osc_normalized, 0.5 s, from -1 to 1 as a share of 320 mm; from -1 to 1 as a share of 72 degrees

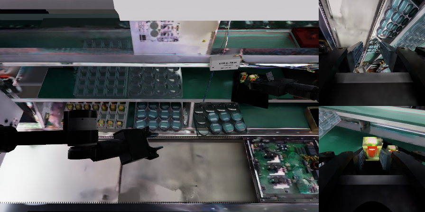R 665 -490 269, 70 26 -66, 35 -94 0, 31. L 344 -52 312, 40 -45 -80, 90 34 27, 41. Camera 58 -63 1016, 53 0 -85, 0 -100 0

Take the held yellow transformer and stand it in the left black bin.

[0.000, -0.004, -0.002, 0.002, 0.001, -0.002, 0.33, 0.148, 0.056, -0.027, -0.041, 0.046, 0.125, -0.02]
